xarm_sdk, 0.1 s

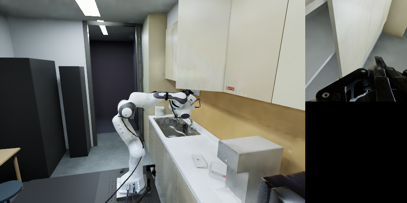R 505 211 676, 37 78 51, -90 44 -1, 0. Camera -98 -1107 863, 20 96 -21, 98 -21 0
arm.set_servo_cartesian([504.7, 211.2, 676.2, -1.1, 59.7, 63.0])
arm.set_gripper_position(0)

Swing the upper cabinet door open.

arm.set_servo_cartesian([458.1, 173.8, 678.0, 0.5, 59.9, 65.7])
